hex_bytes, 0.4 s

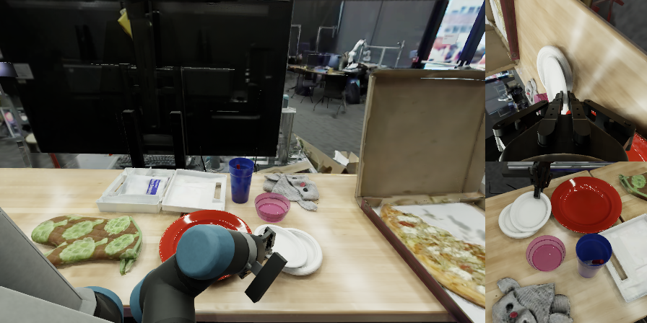R 75 475 415, 43 68 59, -57 71 -41, 8. Camera 535, 2 47 88, 100 -4 0

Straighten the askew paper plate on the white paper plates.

8D273B87A81B8D86CAFF5
